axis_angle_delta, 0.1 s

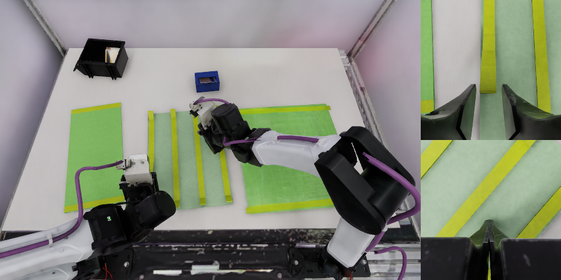R 354 10 23, 52 53 -66, 72 -70 1, 0. L 199 177 51, 84 9 -53, 10 -100 -1, 30. Camera 3 8 709, 45 -1 -89, -1 -100 1

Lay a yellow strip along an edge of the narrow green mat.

right position: -1.0 -1.0 -1.7; rotation: -0.66 0.75 0.01 4.0
left position: -0.3 0.1 0.1; rotation: -0.65 -0.20 0.74 0.2; gripper: 3.0
